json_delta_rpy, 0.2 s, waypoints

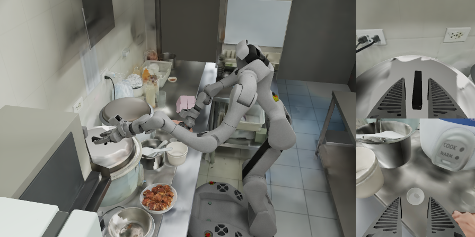R 405 -167 49, 52 37 -77, 58 -82 0, 69. L 764 285 338, 86 -14 -49, -16 -99 0, 57. Camera 134 1563 1402, 12 -82 -56, -99 -15 0

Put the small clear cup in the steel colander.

{"right": {"position": {"x": 12.8, "y": 8.0, "z": -10.0}, "rotation": {"roll": 0.1, "pitch": -0.5, "yaw": 0.2}, "grip": 0.58}, "left": {"position": {"x": -25.5, "y": 1.7, "z": 24.0}, "rotation": {"roll": -0.5, "pitch": -2.5, "yaw": 0.0}, "grip": 0.62}}
